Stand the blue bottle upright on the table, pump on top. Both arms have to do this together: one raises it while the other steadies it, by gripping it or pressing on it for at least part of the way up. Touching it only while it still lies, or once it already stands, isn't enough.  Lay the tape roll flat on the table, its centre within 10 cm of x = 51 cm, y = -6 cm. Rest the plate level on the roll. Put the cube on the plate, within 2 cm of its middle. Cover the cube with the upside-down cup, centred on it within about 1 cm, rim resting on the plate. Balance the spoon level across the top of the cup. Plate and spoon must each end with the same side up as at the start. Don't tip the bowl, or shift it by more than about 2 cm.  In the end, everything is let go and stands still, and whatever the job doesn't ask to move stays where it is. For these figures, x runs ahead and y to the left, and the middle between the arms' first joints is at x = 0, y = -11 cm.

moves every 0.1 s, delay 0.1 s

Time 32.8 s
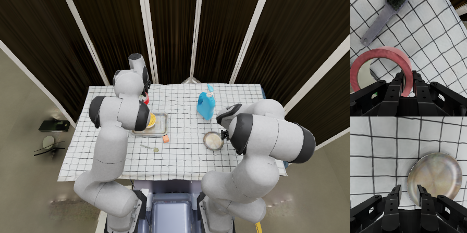C559 R582770371478598499403478497028e569619304 L451753449503600501562497578014e453644339

L536486481498499504490
L540503479498499505490
L526508482498499505490
L525509482499499505490
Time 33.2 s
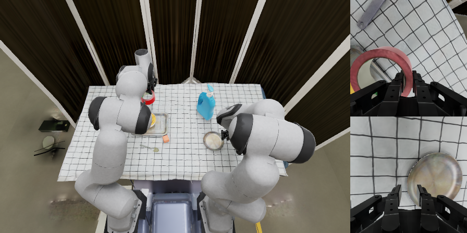C559 R582770371478598500403478497028e569619304 L463747446503600500563498578014e456640334

L525508484500498504490
L530508483501498504490
L525506485501498504490
L527506482501499504490
